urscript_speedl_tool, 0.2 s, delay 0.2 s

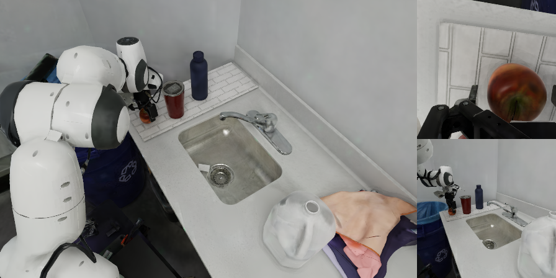R -252 840 768, 0 100 0, -65 0 76, 85. Camera 874, 0 79 61, 100 0 0

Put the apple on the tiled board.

speedl(in_tool([0.002, -0.001, -0.055, 0.00, 0.00, 0.00]), a=5)
rq_move(0)
